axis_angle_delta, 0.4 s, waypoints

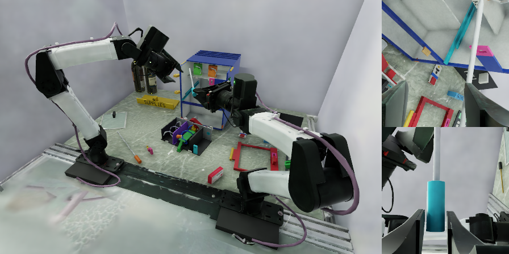R 197 -52 299, 57 82 -3, 8 -10 -99, 15. L 297 80 317, 87 -7 -49, 38 -55 75, 46. Camera -447 -266 627, 77 29 -58, 35 -94 0

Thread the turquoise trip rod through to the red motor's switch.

right position: -1.9 0.8 0.3; rotation: 0.49 0.65 0.58 6.6; gripper: 0.0
left position: -0.1 -0.4 -0.5; rotation: 0.44 0.56 -0.70 1.7; gripper: 4.6
